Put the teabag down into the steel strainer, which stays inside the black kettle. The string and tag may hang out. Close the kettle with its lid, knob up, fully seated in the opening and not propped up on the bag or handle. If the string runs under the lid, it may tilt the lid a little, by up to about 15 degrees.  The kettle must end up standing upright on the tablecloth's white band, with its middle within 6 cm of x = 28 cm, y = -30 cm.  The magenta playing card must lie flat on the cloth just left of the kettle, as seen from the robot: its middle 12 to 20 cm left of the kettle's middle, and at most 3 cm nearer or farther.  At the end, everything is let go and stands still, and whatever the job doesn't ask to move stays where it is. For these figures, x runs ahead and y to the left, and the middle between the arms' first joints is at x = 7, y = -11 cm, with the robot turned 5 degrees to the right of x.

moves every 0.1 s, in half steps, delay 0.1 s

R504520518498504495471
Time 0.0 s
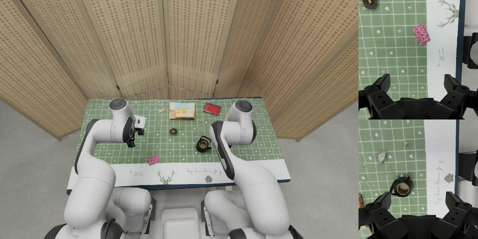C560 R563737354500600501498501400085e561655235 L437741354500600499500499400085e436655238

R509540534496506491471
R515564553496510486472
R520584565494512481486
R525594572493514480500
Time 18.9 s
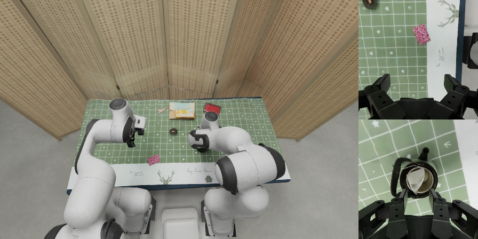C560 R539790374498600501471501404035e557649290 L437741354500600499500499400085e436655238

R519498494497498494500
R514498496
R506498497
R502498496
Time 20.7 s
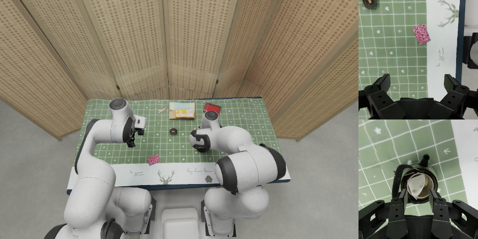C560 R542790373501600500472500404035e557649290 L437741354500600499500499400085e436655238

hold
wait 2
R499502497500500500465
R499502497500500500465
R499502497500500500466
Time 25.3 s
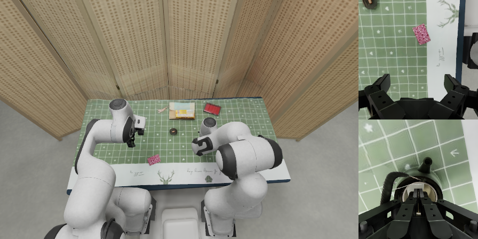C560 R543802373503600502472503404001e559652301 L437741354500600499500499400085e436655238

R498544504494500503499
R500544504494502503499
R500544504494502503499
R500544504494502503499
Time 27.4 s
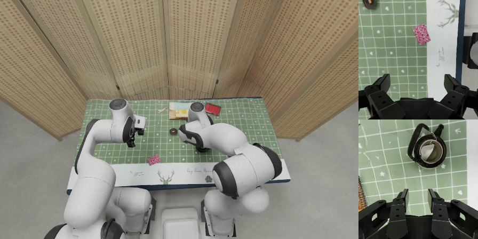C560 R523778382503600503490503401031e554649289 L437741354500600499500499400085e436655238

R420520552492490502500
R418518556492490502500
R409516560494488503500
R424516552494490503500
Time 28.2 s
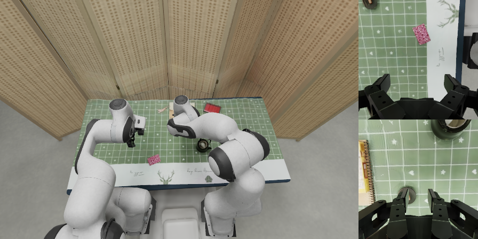C560 R502779393503600503501503400031e552654304 L437741354500600499500499400085e436655238

R434550546494490503500
R446576541495488502500
R452594538495486502500
R461610534494486503500
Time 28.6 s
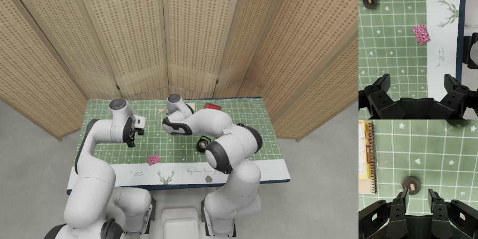C560 R494783397503600502507502400031e550659312 L437741354500600499500499400085e436655238

R471612532495488504500
R479604530497490505500
R486590526498490504500
R487574525498492504500
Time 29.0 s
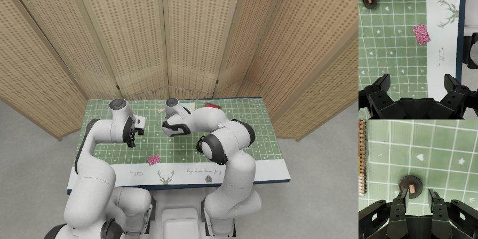C560 R491796398503600500513500401031e548665321 L437741354500600499500499400085e436655238

R487560525500492504500
R487546525500494504500
R488540523500494504500
R489538524
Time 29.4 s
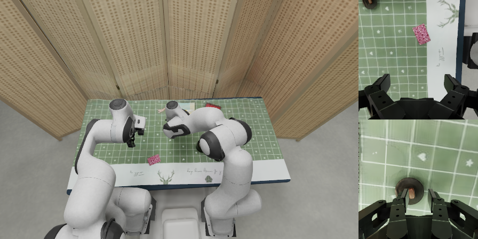C560 R491803398503600500515500401031e547669325 L437741354500600499500499400085e436655238

R489538524
R489536524
R489538521
R489538521
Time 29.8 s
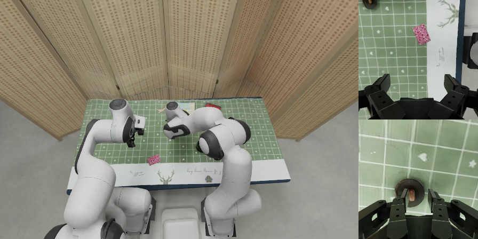C560 R491805398503600500516499401031e546670326 L437741354500600499500499400085e436655238

R489536521
R489532521
R489528524
R489524524
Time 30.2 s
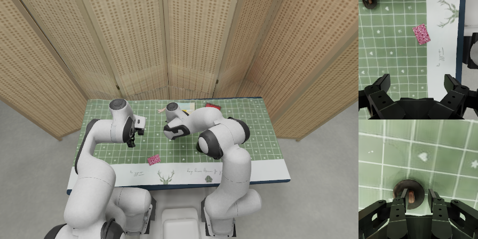C560 R491807398503600500516499401031e546671327 L437741354500600499500499400085e436655238

R490522522
R489522521
R489522521
R491522518
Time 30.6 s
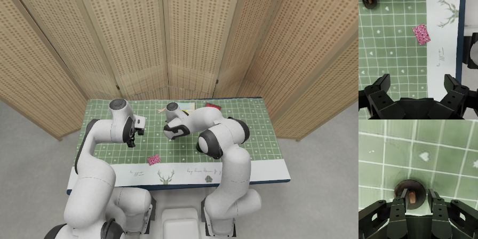C560 R491808399503600500516500401031e546672328 L437741354500600499500499400085e436655238

R494518515
R498510508
hold
hold
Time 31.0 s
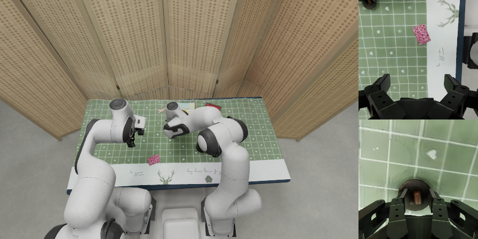C560 R490810401501600500517500401031e546674330 L437741354500600499500499400085e436655238

R503502495
R503502495
R503502495
R501502494
R501502494
R501502494
R501502494
R501502494
R501502494
R501502494
R501502494
R501502494
R501502494
R503500495
R503498495
R503498495
R503498495
R501498494500500500469
R501498494500500500469
R503498495500500500469
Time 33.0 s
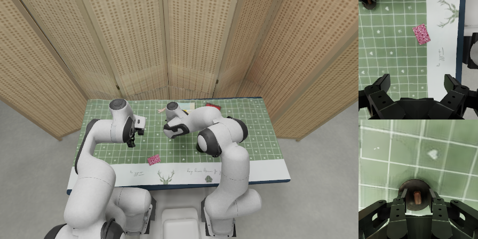C560 R489810402501600501517500402023e546674330 L437741354500600499500499400085e436655238

R504500493498500499484
R504502493498502499488
R504500493498502499488
R503500495498502499488
R503500495
R503500495
R503500495
R503500495
R503474495499506502490
R503448495498512504490
R504402493498522508490
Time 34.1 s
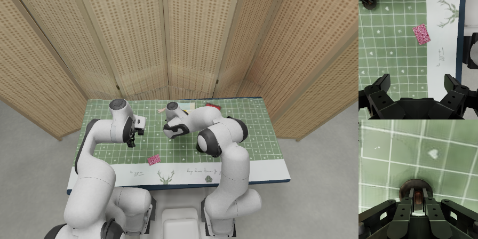C560 R489810402501600501517500402011e546673329 L437741354500600499500499400085e436655238

R505356496499532511490
R529328484500540513490
R535356482502532510490
R555364466502534510490
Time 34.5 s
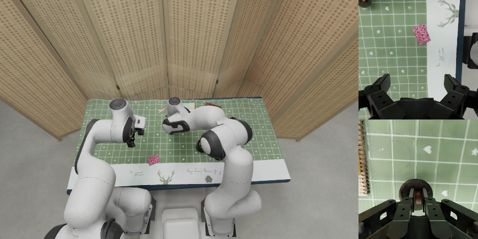C560 R489797402495600499505500400011e548668324 L437741354500600499500499400085e436655238

R571406452500532509490
R583436442500532509490
R592456438502528510490
R572466450504520509490
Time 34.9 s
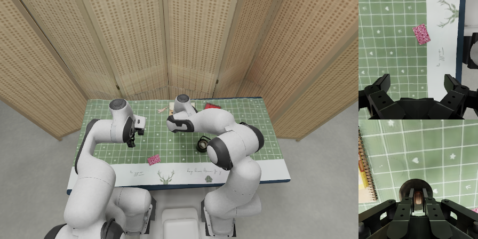C560 R498786397491600499490498401011e552659313 L437741354500600499500499400085e436655238

R570468454507520508490
R572468455507520508490
R578468451507522508490
R566468461508518506490
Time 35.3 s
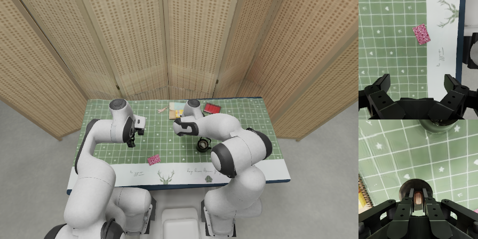C560 R509786390487599500481497402011e555654305 L437741354500600499500499400085e436655238

R572466459508518506490
R573466457510520507490
R581468455510522507490
R570468463509518505490
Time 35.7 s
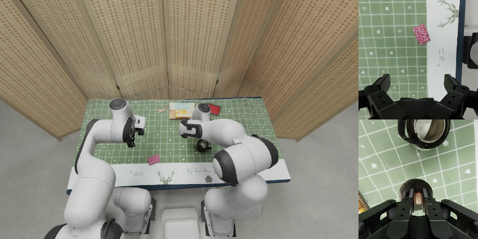C560 R519786384483599501472497404011e556651297 L437741354500600499500499400085e436655238

R575470461510520503490
R575470461511522506490
R575472461511522506490
R564474469509518505490
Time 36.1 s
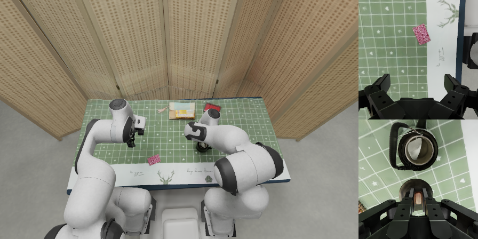C560 R528786379481598504465497406011e556649290 L437741354500600499500499400085e436655238

R554482475510516503490
R542490482511516506490
R534496487511516506490
R529498488509514505490
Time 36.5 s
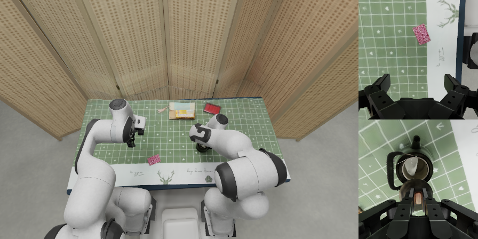C560 R537786374480598507458497409011e556648285 L437741354500600499500499400085e436655238

R524496493507512504490
R514488499508508502490
R507490504508508502490
R502492508508508502490
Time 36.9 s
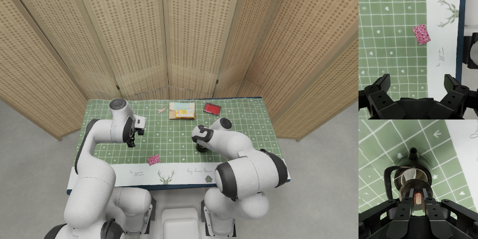C560 R541789371479597509453498412011e556648285 L437741354500600499500499400085e436655238

R500496509507508504490
R498502508507506504490
R497504510507506504490
R494502511505504503490
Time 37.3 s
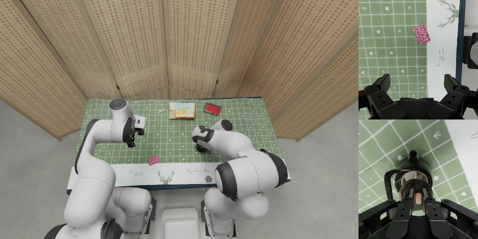C560 R542790370478597511451499413011e556648285 L437741354500600499500499400085e436655238

R493498512505504503490
R493496512505504503490
R494492515505504503490
R494492515
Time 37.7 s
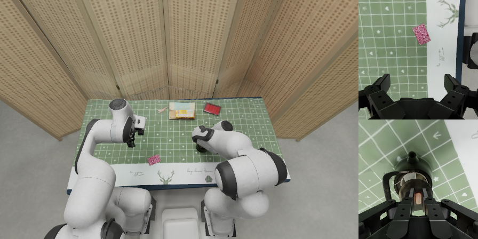C560 R542791370478597511450499413011e556648286 L437741354500600499500499400085e436655238

R495492513
R494494511
R495494509
R498496508
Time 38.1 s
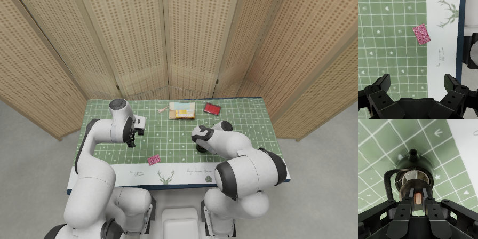C560 R541791371478597513449500414011e556648286 L437741354500600499500499400085e436655238

R499496506
hold
hold
hold
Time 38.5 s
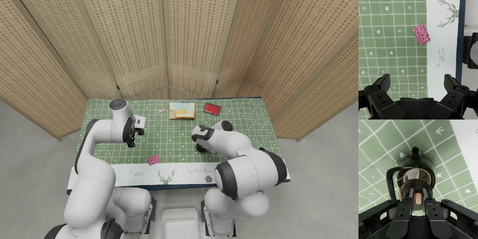C560 R541790372478596514449500414011e556648286 L437741354500600499500499400085e436655238

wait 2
R503512495
R506524492
R506530494
R507532495
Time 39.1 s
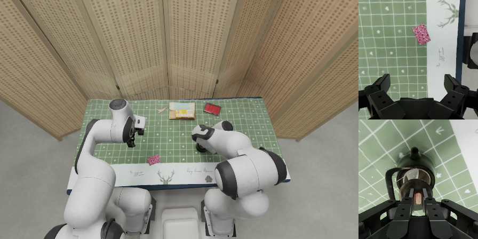C560 R541791372477596514449500414011e556648286 L437741354500600499500499400085e436655238

R505530498
R504524500
R505518503
R507514504
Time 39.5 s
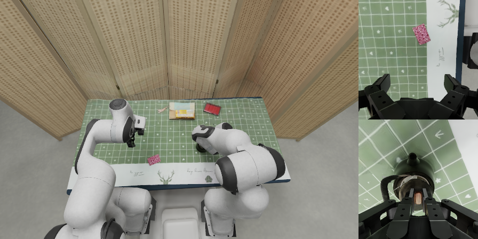C560 R542795370477596513449499414011e557649290 L437741354500600499500499400085e436655238

R509510500500500496490
R512510499
R514510496498500492490
R516510495495500488490
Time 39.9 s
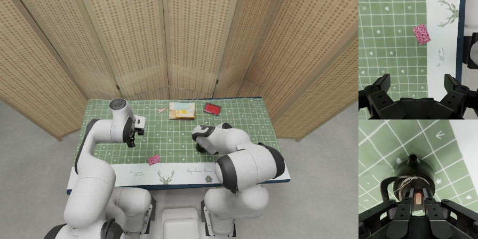C560 R542796370477596513449499414011e557649291 L437741354500600499500499400085e436655238

R516512495490500481490
R512514495488502476490
R507518495486502472490
R502520496486502472490
